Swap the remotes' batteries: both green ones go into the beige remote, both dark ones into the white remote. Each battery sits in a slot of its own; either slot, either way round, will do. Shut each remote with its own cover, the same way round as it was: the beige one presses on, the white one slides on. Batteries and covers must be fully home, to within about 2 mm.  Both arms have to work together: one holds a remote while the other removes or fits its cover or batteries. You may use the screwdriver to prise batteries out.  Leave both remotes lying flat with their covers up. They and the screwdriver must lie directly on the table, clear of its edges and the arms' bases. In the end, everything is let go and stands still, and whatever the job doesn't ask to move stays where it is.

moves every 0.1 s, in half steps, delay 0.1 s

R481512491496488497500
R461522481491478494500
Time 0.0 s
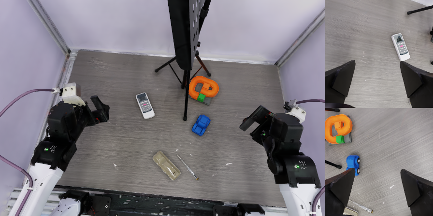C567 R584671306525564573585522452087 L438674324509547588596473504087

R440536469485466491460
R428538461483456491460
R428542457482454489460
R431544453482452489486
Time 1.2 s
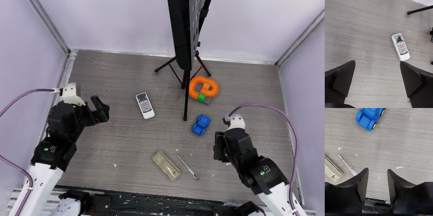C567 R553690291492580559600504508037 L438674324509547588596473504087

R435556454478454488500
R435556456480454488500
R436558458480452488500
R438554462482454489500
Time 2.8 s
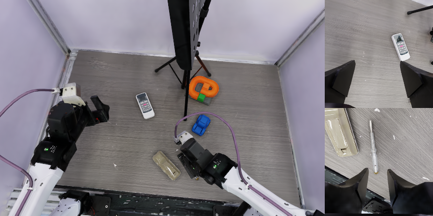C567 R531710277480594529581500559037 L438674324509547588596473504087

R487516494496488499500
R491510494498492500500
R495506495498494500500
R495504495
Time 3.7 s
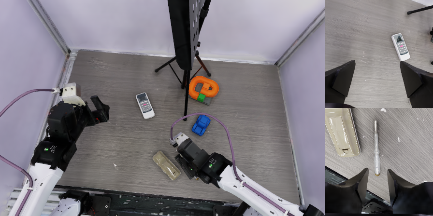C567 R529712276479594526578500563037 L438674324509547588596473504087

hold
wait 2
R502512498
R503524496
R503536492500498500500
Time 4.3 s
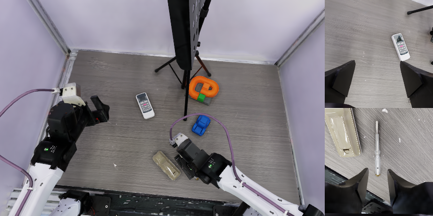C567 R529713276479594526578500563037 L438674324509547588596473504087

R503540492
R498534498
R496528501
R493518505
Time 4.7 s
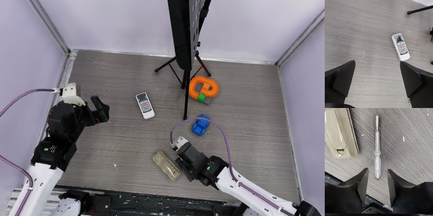C567 R530719274480595525577500564037 L438674324509547588596473504087

R493516503
R495516503
R498518502
R500516502
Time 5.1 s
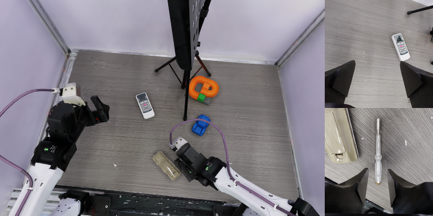C567 R529721274479594525577500564037 L438674324509547588596473504087

R500514502
R500514502
R500514502
R500510500
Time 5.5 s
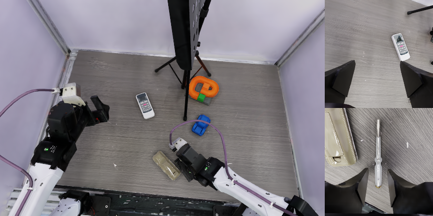C567 R529724275479594525577500564037 L438674324509547588596473504087

R500506500
hold
hold
R502502498500500500464
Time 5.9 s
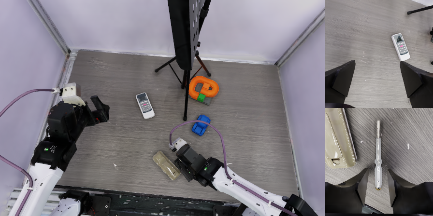C567 R529724275479594526577500564037 L438674324509547588596473504087

R502502498500500500463
R502502498500500500475
R500500500500500500488
R500500500500500500488
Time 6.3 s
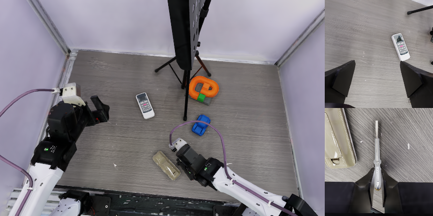C567 R529725275479594526577500564013 L438674324509547588596473504087

R500500500500500500488
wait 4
R514482502
R527464507
R553442520
R576422532
R582422543
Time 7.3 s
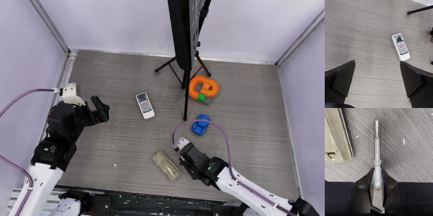C567 R533722275479594525577500564013 L438674324509547588596473504087

R577428548
R569442545500492500490
R569454545498490500490
R569458549500490500490
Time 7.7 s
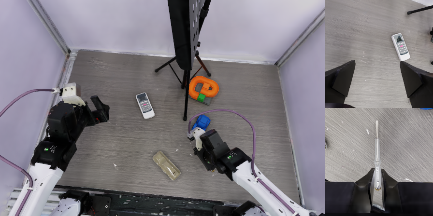C567 R546714283480594526579500561013 L438674324509547588596473504087

R566460552502488502490
R565468556500488502490
R565476558500488502490
R562478560500488502490
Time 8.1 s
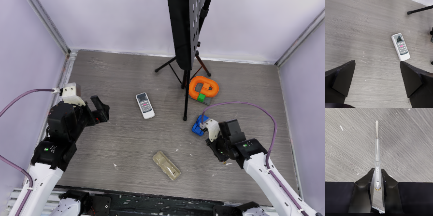C567 R558711291480594526579500561013 L438674324509547588596473504087

R560480561500488502490
R559482565502490502490
R559484565502490502490
R561488566501492504490
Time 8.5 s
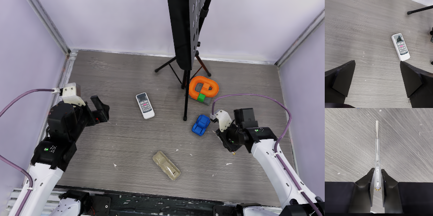C567 R568711300480595525578500563013 L438674324509547588596473504087

R561492568501492504490
R559492569501492504490
R554498571501492504490
R554500573501492504490
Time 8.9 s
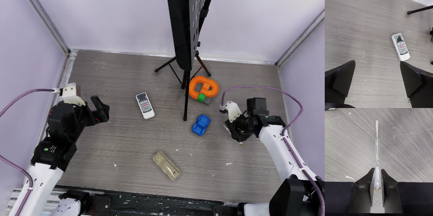C567 R578712310480595525577500563013 L438674324509547588596473504087

R552504570501494504490
R550510572501494504490
R546514571501494504490
R539512566501496504490
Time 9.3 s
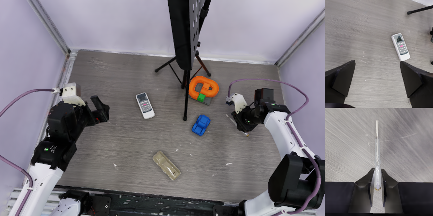C567 R587716321479595524576500565013 L438674324509547588596473504087

R530514558
R524512549
R517510544
R514504535
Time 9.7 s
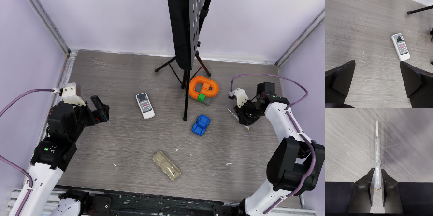C567 R591721329479595523575501566013 L438674324509547588596473504087

R509502530504498503490
R505498529
R503498529
R500498533506498503490
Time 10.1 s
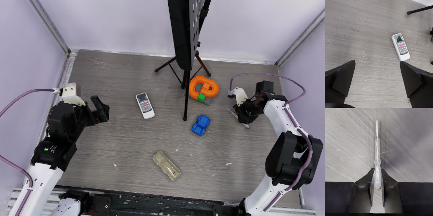C567 R592724332478595522575502566013 L438674324509547588596473504087

R501494529506498503490
R502490525
R503488519
R501488516
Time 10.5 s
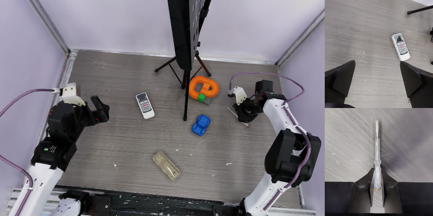C567 R593725333478595522575501567013 L438674324509547588596473504087

R501490516
R501494516
R501498514
R501502508
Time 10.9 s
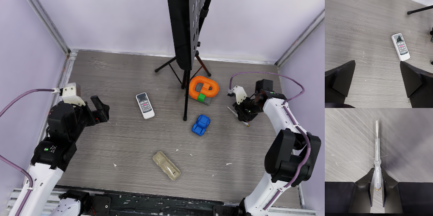C567 R592724335478595523574501567013 L438674324509547588596473504087

R499504506
R499506504
R499506504
R500506502
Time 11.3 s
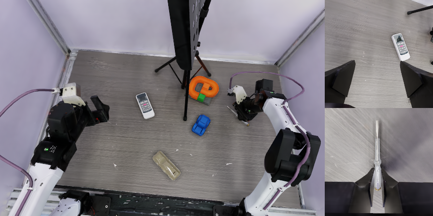C567 R592725335478594524574501567013 L438674324509547588596473504087

R500506500
R498506500
R498506500
R498506498
R498506498
R498506498
R498504498
R498506498
R498504498
R498504498
R498504498
R498504498
R498504500
R500504500500500500518
R500502500500500500518
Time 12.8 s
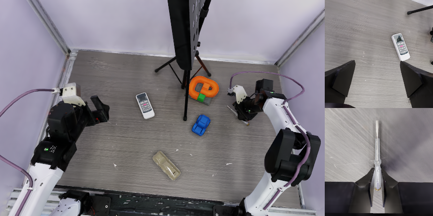C567 R592725336477594525574500567013 L438674324509547588596473504087

R500502500500500500517
R506502501
R506494501
R506486501
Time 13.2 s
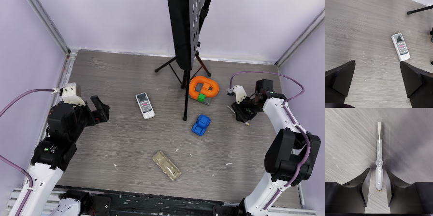C567 R592725335475594524574502567029 L438674324509547588596473504087

R506478501
R506470501
R497452491
R489432484
R469420468
R453408455
R444402451505500495500
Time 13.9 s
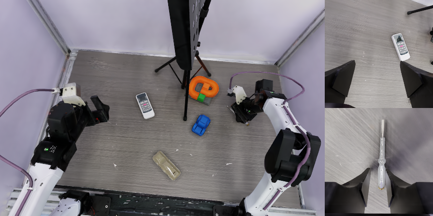C567 R590723334475594523574503568029 L438674324509547588596473504087

R435412442505502495500
R436426436501504494500
R441442433499506494500
R439446434499506494540
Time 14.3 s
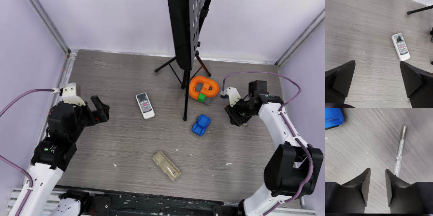C567 R579715327473593523571503570029 L438674324509547588596473504087

R441448435501508492540
R442448437501508492540
R442452437504510491520
R441454441506510491516
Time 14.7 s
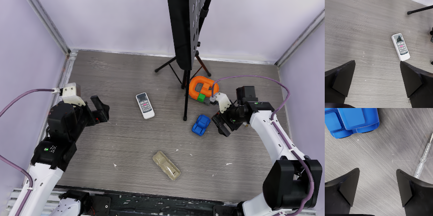C567 R567711318472594521570505572076 L438674324509547588596473504087

R446460440504510491507
R445460445506510491500
R444462449507512493500
R446464448507512493500
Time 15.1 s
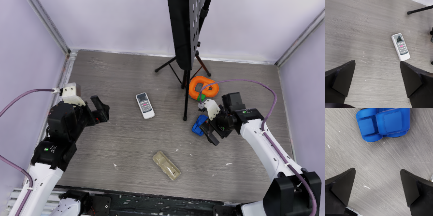C567 R555709310472594519568505573086 L438674324509547588596473504087

R444466447509512494500
R444468451509512494500
R445470456509514494500
R443472455509514494500
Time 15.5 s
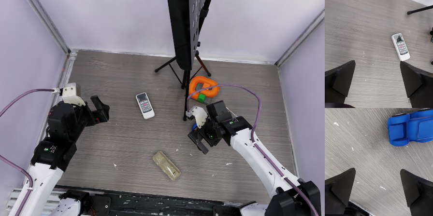C567 R544708301473595518567506574086 L438674324509547588596473504087

R443474455511514494500
R447474456511514494500
R445476458513514496500
R444476462513516496500
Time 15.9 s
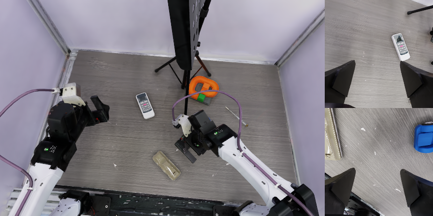C567 R532708293473595516566506575086 L438674324509547588596473504087

R445480464513516496500
R443482466514516499500
R441486467514516499500
R442490473513514498500
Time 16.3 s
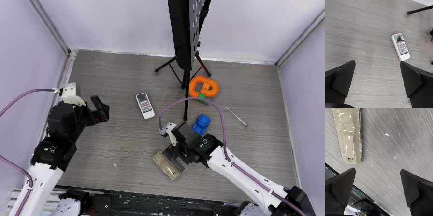C567 R521708284474595517566505575086 L438674324509547588596473504087

R447496478513514498500
R455498490513514498500
R459490501514516499500
R464484506516514501500
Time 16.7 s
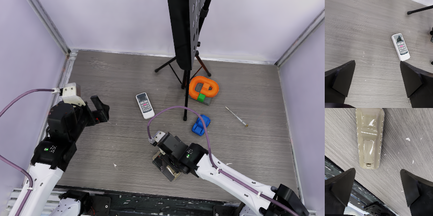C567 R513711277475596515566505575086 L438674324509547588596473504087

R471478513516514503500
R474478518516512503500
R478476520516512503500
R476480520516510503500
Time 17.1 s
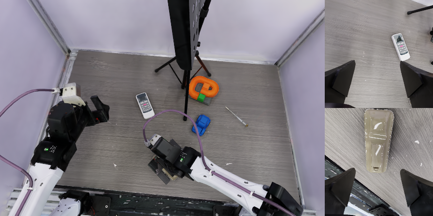C567 R509713275476596516567505574086 L438674324509547588596473504087

R476480518516508503500
R476480518516508503500
R476480518518508503500
R480476521518508503500
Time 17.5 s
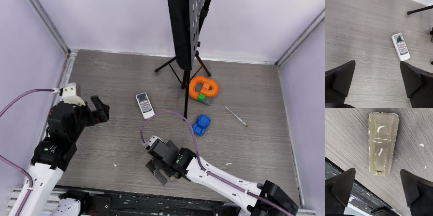C567 R507715274477596515568505574086 L438674324509547588596473504087

R486472524518508503500
R490470525516508503500
R492470525516508503500
R492470525516508503500
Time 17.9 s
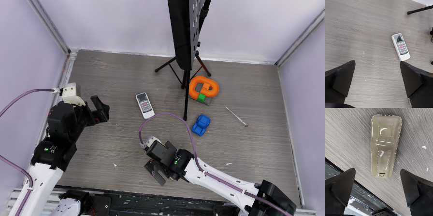C567 R506716274476596516567504574086 L438674324509547588596473504087

R492470525516508503500
R494472521514508502500
R498478514510506502500
R501484506506504501500
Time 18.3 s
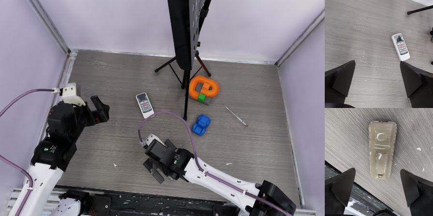C567 R505714276476595521569502572086 L438674324509547588596473504087

R502488502
R502488500
R500490498
R500492498
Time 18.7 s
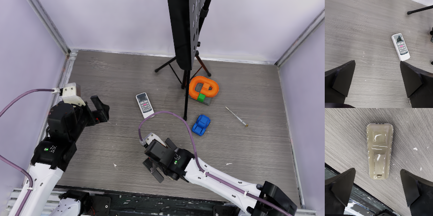C567 R505713277477594523571500571086 L438674324509547588596473504087

hold
R503502496
R503504496
R503504496
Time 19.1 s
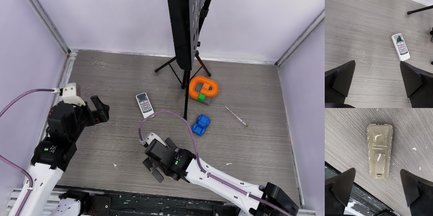C567 R504711277476594524571500571086 L438674324509547588596473504087

R503504496
R502504498
R500504498
R500504498
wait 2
R504522501
R505538505500502500500
R507540505
R508550503
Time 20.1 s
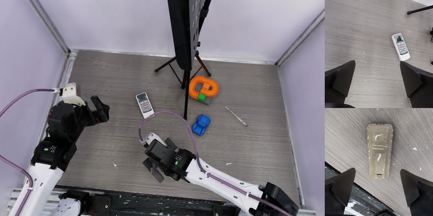C567 R505712277476594524571500571086 L438674324509547588596473504087

R503550505
R503552505
R503554505
R506548503
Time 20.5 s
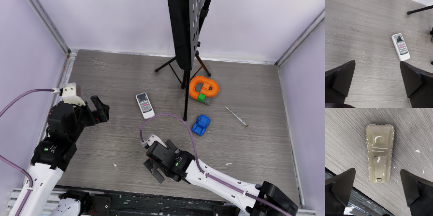C567 R505716277475594524571501571086 L438674324509547588596473504087

R505544505
R506542503
R506546503
R508548501
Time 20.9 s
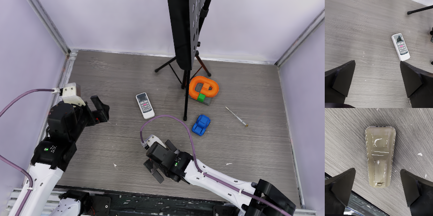C567 R504719277474593525571501571086 L438674324509547588596473504087

R510542502
R510534502
R508528501
R510528502
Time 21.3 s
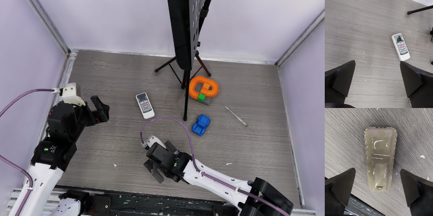C567 R504721277474594525571501571086 L438674324509547588596473504087

R510528500
R510528500
R510524500497502495460
R508516501498502498460
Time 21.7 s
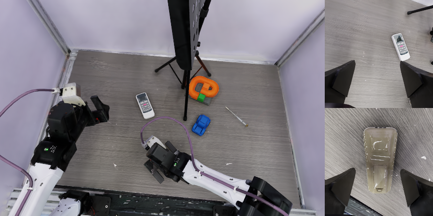C567 R505723277475594524571500571082 L438674324509547588596473504087

R502504502500502500460
R500500500500500500460
R500500500500500500460
R500500500500500500460
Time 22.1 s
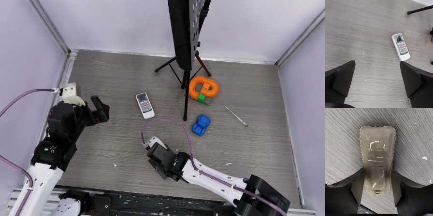C567 R505725277476594524571500570049 L438674324509547588596473504087

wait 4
R508484501
R518468501
R534460502500488500490
R548452503500474500490
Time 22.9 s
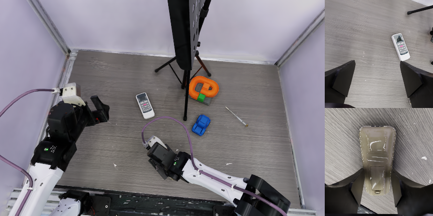C567 R506724278477594523571500570049 L438674324509547588596473504087

R555452500502458500490
R556458496502448500490
R556468492500442500490
R557474490498438500490
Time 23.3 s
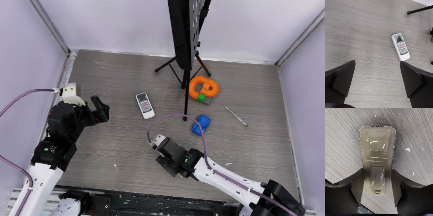C567 R514720280474594521561500579049 L438674324509547588596473504087

R554476491498436500490
R552478491500434502490
R551480489500434502490
R553482487500434502490
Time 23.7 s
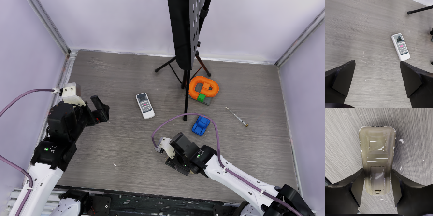C567 R523719281470595513540500592049 L438674324509547588596473504087

R553484487500434502490
R551486485497434504490
R552488483497432504490
R552490483497432504490
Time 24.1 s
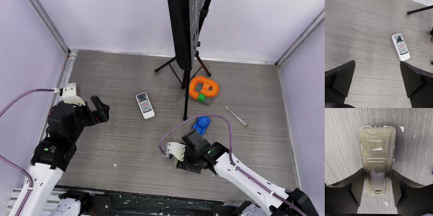C567 R531719282468595506515499599049 L438674324509547588596473504087

R550492480497432504490
R550494480497432504490
R549498478495444503490
R544500479495456505490
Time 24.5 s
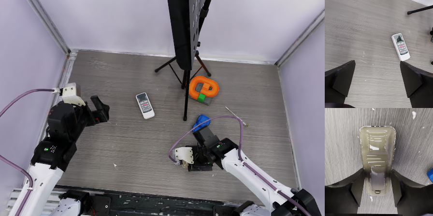C567 R540720283468595497489499599049 L438674324509547588596473504087

R536502478495466505490
R522498478495476505490
R512498478495482505490
R506500479495488505490
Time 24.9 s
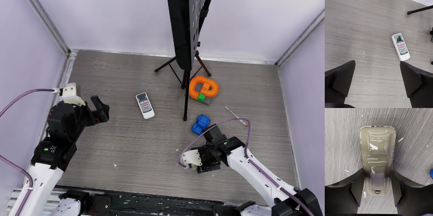C567 R546722283469595494476499597049 L438674324509547588596473504087

R506502479493492505490
R505502483495494505490
R500498486495494505490
R496494487495494507490
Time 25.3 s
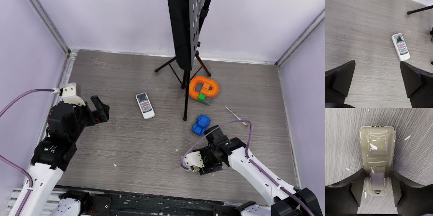C567 R548723281470595492473500596049 L438674324509547588596473504087

R494492489495496507490
R494492487495496507490
R492496486495496505490
R492500486495496505490
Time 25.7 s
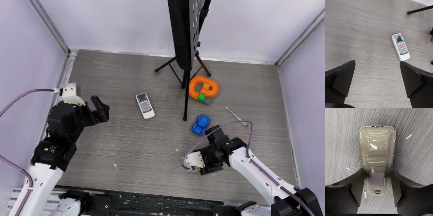C567 R548724282470595492473500596049 L438674324509547588596473504087

R494504487495498505490
R494508489495498503490
R494506489
R493502493
